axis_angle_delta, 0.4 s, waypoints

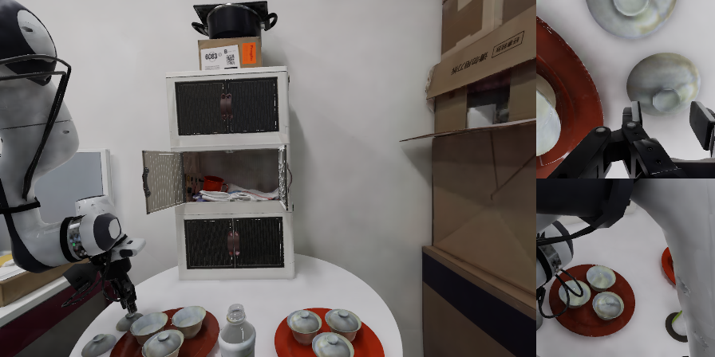R 475 256 52, 19 -8 -98, 30 95 -3, 45. Camera 25 -382 459, 92 37 -6, 37 -93 -4

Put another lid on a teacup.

position: 0.1 0.5 -1.9; rotation: 0.73 -0.04 -0.68 2.3; gripper: 4.5
